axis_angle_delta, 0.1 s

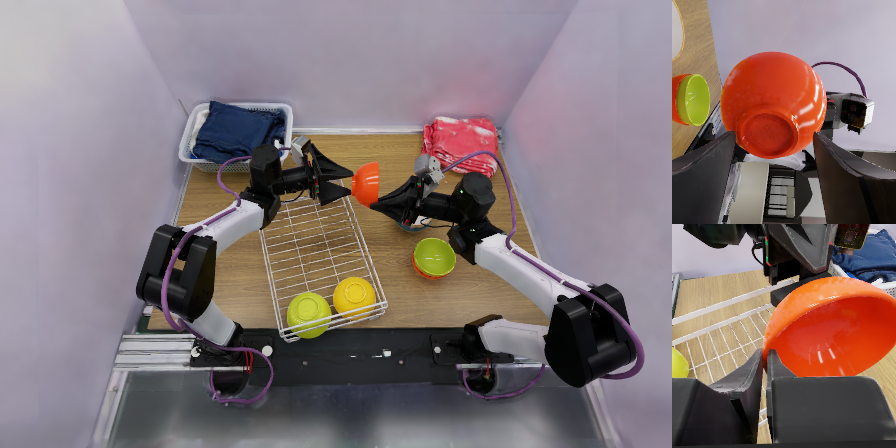R 277 -53 261, 23 97 4, 97 -23 -4, 5. L 341 14 260, 29 -96 -5, 4 -4 100, 64. Camera -112 45 855, 49 -1 -87, -1 -100 0

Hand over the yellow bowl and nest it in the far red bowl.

right position: -0.8 -1.8 -0.9; rotation: -0.75 0.49 -0.44 13.2; gripper: 0.0
left position: -3.0 1.1 -0.9; rotation: 0.99 -0.11 0.08 11.5; gripper: 6.5
